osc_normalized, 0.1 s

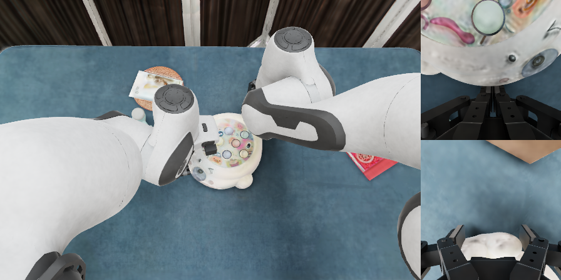R 620 -152 36, 2 -1 -100, -80 -60 -1, 66. L 474 69 21, -4 3 -100, -96 -27 3, 1. Camera 228 -3 815, 37 0 -93, 4 -100 2

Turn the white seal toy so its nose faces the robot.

[0.017, 0.042, 0.000, 0.002, -0.002, 0.072, -0.55, -0.031, -0.006, 0.001, 0.003, -0.005, 0.067, 1.00]
